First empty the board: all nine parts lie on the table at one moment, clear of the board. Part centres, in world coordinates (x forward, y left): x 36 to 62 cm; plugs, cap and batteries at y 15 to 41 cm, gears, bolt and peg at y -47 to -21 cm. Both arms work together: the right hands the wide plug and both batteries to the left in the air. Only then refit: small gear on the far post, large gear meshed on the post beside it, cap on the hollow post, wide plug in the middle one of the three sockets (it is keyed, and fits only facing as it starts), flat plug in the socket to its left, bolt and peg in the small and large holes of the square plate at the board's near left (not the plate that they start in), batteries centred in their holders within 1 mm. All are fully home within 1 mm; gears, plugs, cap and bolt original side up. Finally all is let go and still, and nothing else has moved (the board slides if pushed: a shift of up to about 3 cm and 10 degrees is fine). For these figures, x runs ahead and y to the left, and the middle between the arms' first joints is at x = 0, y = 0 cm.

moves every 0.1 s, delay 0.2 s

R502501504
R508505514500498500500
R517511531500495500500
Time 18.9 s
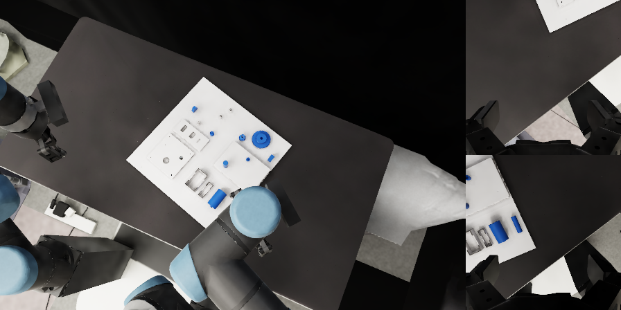C576 R511708262501600499545498411085 L396707313499600499544500410085

R527521551500492500500
R535533572500489500500
R540548591500486500500
R540564606500484501500
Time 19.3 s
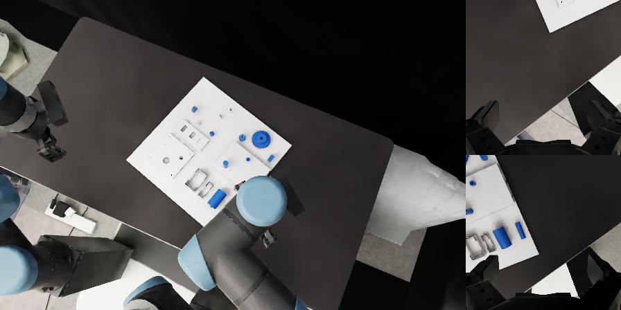C576 R516711270501600499549499413085 L396707313499600499544500410085

R530555585500487501500
R526568591500486501500
R519582595501485501500
R513568575501488500500
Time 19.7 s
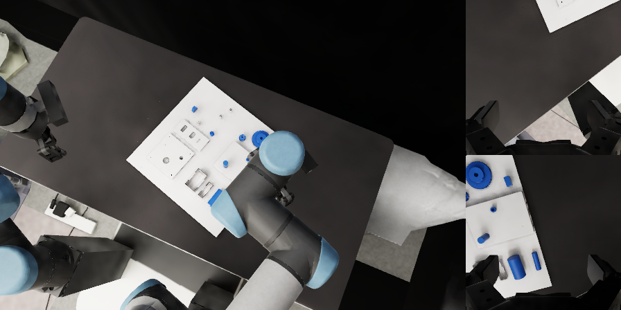C576 R525724293501600499559499419085 L396707313499600499544500410085

R508582581501487500500
R502591581500486500500
R497601581500486501500
R495582563500489501500
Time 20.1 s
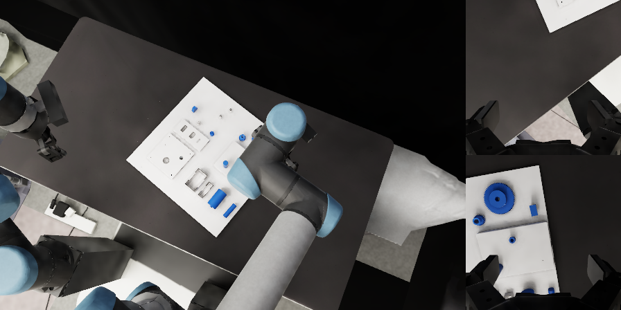C576 R529741313501600500567500426085 L396707313499600499544500410085

R491580555500490501500
R490571545500491501500
R490558534500493500500
R492542523500495500500
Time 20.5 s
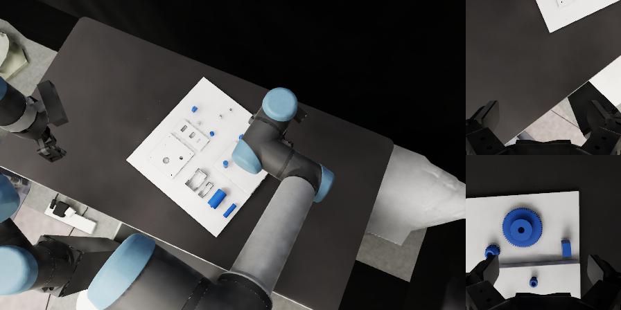C576 R528762329500600500574500433085 L396707313499600499544500410085

R494526514500497500500
R496515507
R498508503
R498505501
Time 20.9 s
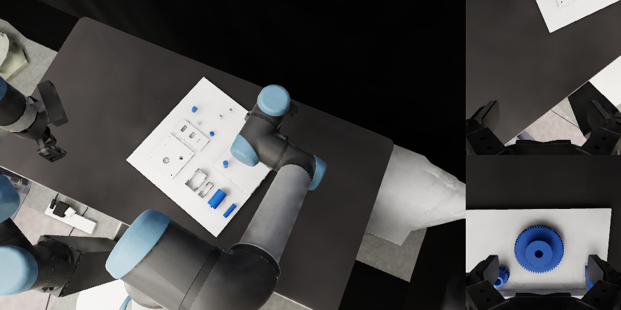C576 R526771334500600500577500436085 L396707313499600499544500410085

R499503500
R499503500
hold
hold
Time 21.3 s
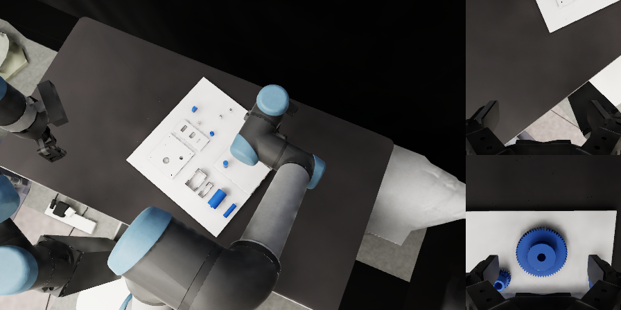C576 R526772335500600500577500436085 L396707313499600499544500410085

hold
hold
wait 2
R499500499500500500467
R498502499500500500467
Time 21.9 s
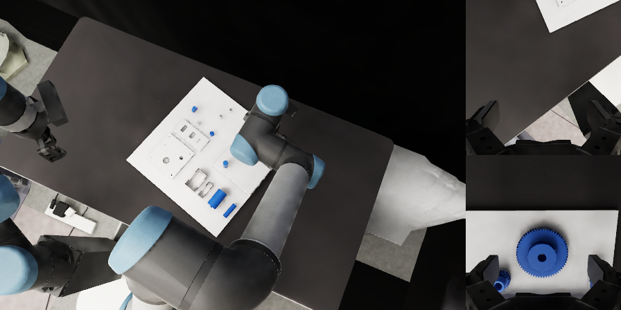C576 R526772334500600500577500436085 L396707313499600499544500410085

R497503498500500500467
R497503498
R497502498500500500475
R498503498500500500489
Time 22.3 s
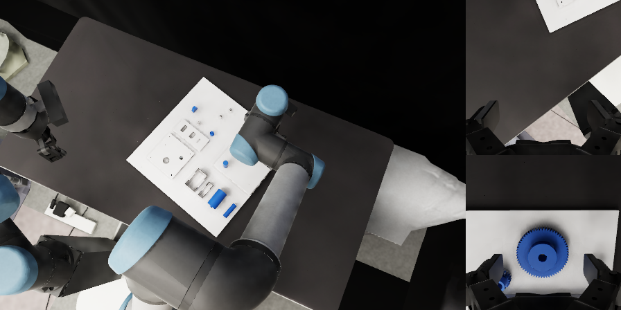C576 R526773334500600500577500436063 L396707313499600499544500410085

R498504499
R499505499
R499506499
R499506499
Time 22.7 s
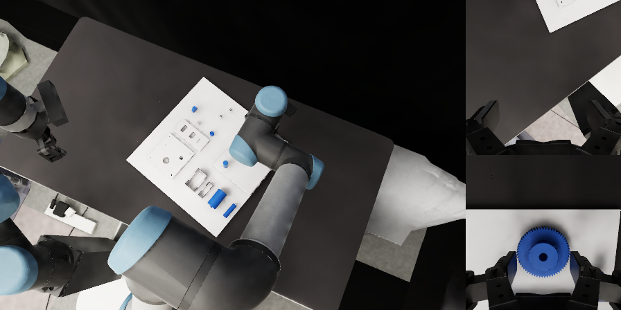C576 R525773334500600501577500436052 L396707313499600499544500410085

R499506498
R499506498
R499506498
R499506498
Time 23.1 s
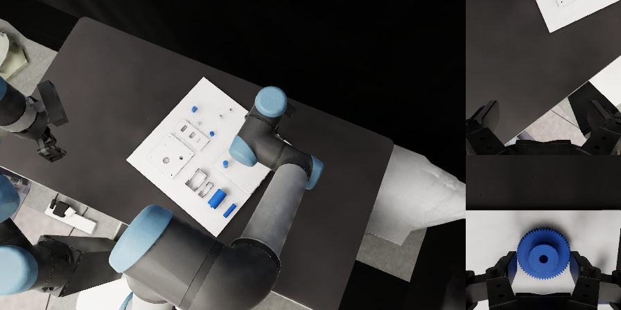C576 R525774335500600501577500436052 L396707313499600499544500410085

R499506498
R499506498
R499506498
R499506498
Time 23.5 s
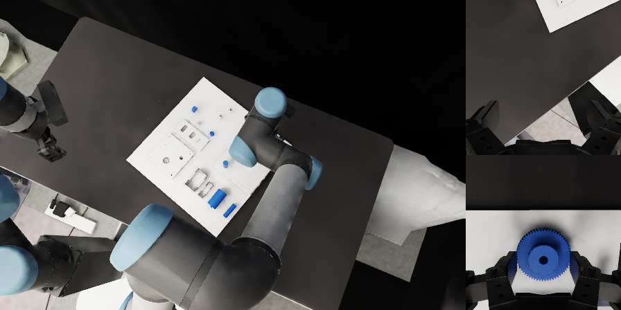C576 R525775334500600501577500436052 L396707313499600499544500410085

R499506499
R499505499
R499504499
R499503498
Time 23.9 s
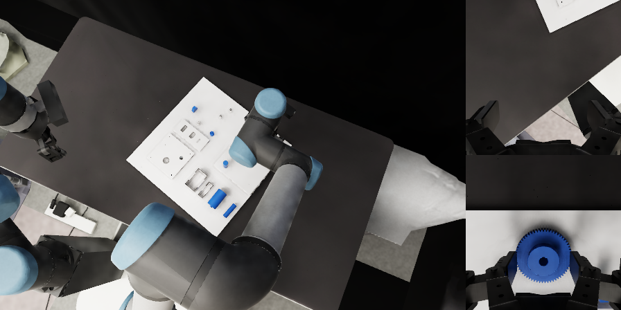C576 R525776334500600501577500436052 L396707313499600499544500410085

R499502498
R499501498
hold
hold
